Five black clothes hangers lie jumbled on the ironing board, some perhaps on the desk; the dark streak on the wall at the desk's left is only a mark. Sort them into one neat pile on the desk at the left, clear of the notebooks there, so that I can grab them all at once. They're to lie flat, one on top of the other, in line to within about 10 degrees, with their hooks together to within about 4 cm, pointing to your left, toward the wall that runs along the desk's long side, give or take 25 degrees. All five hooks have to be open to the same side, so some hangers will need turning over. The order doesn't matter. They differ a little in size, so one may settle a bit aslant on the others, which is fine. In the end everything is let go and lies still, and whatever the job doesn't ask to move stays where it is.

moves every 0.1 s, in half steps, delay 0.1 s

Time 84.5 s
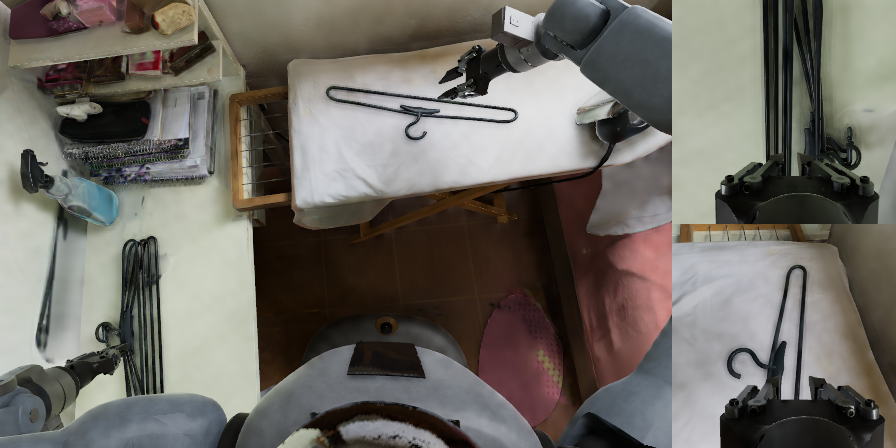C575 R531703370444582515512490599031e604604282 L363714241496595531401500485016e378553218

R525504510494508497500e492498505
R507500505
hold
hold
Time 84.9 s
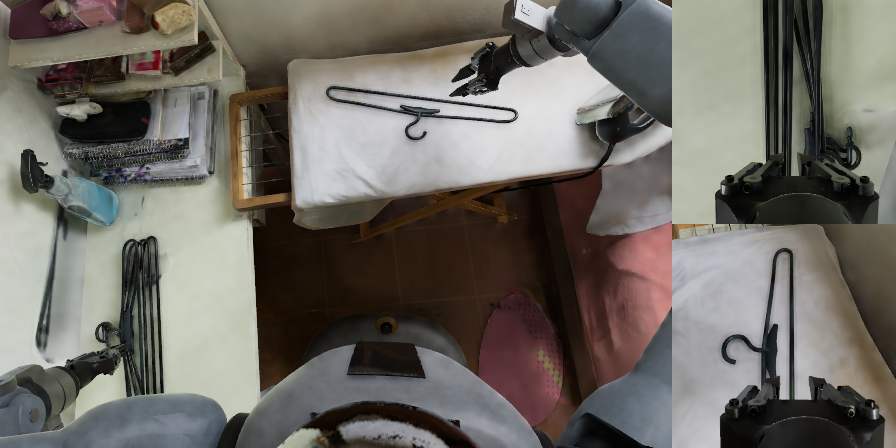C575 R538705372447584513520498598031e602604284 L363714241496595531401500485016e378553218

hold
R484520503500500500490
R470540505500500500490
R462554503500500500493
R464550505
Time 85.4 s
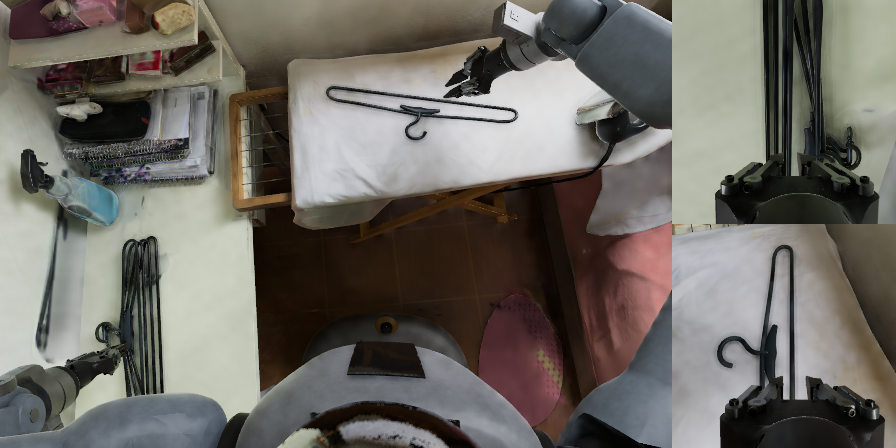C575 R534710372448584513520497598023e599607286 L363714241496595531401500485016e378553218

R472538507
R480528506
R489520507
R488516505
